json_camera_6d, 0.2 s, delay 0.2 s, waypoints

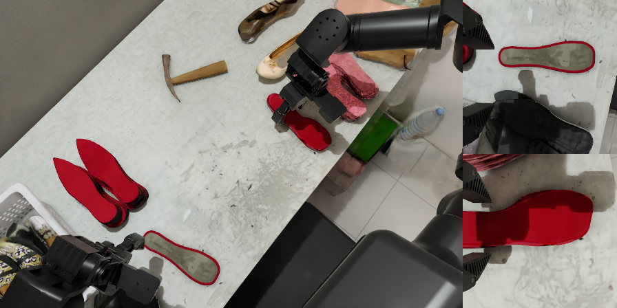R 172 -124 992, 1 24 97, -78 61 -15, 69. L -233 248 757, 0 25 97, -46 86 -22, 74. Camera 958, 0 -25 -97
{"right": {"position": [0.172, -0.124, 0.992], "rotation": [0.629, 0.753, -0.194, -0.778, 0.611, -0.149], "gripper": 0.069}, "left": {"position": [-0.233, 0.248, 0.757], "rotation": [0.889, 0.444, -0.114, -0.458, 0.860, -0.224], "gripper": 0.074}}

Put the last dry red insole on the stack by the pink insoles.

{"right": {"position": [0.174, -0.136, 0.945], "rotation": [0.627, 0.754, -0.194, -0.779, 0.611, -0.141], "gripper": 0.070}, "left": {"position": [-0.233, 0.247, 0.757], "rotation": [0.888, 0.446, -0.114, -0.460, 0.860, -0.222], "gripper": 0.073}}
